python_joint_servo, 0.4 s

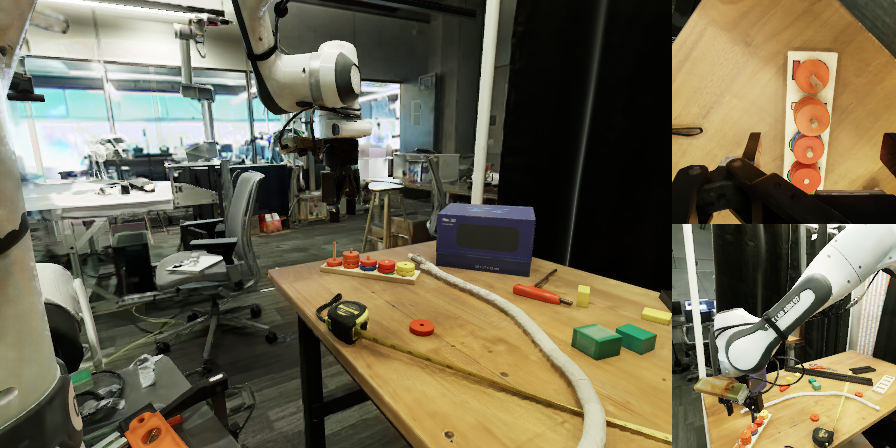R joints 3 23 24 -111 -13 131 98, 559 264 121, 0 -1 -100, 90 43 0, 81. Camera 63 -306 276, 63 75 -21, 76 -65 -2
arm.servo_j([0.054, 0.398, 0.421, -1.929, -0.232, 2.284, 1.711])
arm.gripper.move(0.081)

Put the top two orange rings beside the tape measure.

arm.servo_j([0.057, 0.453, 0.395, -1.920, -0.256, 2.329, 1.718])
